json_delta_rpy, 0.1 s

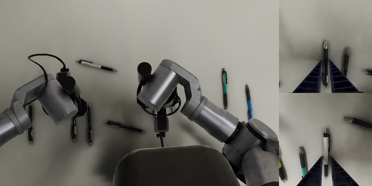R 327 -50 14, -7 0 -100, 0 100 0, 20. L 318 218 16, 7 0 -100, 0 -100 0, 19. Camera 130 16 1138, 21 -2 -98, -8 -100 0

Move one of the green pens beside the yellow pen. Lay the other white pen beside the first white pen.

{"right": {"grip": 0.22}, "left": {"position": {"x": -0.1, "y": -1.3, "z": -0.6}, "grip": 0.22}}
